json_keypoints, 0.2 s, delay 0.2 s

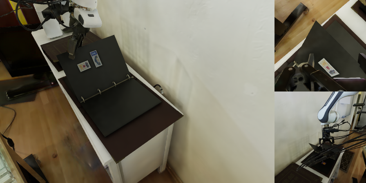R 458 53 184, -24 31 -92, 79 61 0, 80. Camera 182 -589 570, 50 52 -69, 70 -72 -3
{"arm": {"points": [486.5, 15.8, 294.8, 417.9, 22.4, 184.4, 497.3, 83.8, 184.4]}}

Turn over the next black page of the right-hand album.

{"arm": {"points": [482.5, -8.7, 298.2, 413.6, -1.1, 188.2, 494.2, 57.8, 187.1]}}
